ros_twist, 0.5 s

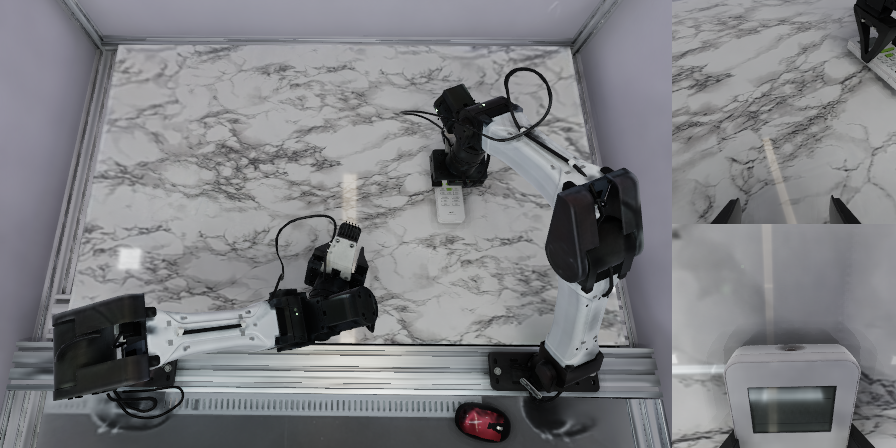R 380 -243 21, -3 0 -100, 2 -100 0, 54. L 218 -25 81, 81 -28 -51, -33 -94 0, 49. Camera 20 -7 863, 30 0 -95, 1 -100 0

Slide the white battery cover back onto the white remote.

right_twist: {linear: {x: 0.000, y: 0.001, z: -0.001}, angular: {x: 0.01, y: 0.01, z: -0.01}}
right_gripper: {position: 0.044}
left_twist: {linear: {x: 0.000, y: -0.002, z: 0.006}, angular: {x: -0.01, y: -0.01, z: 0.00}}
left_gripper: {position: 0.049}
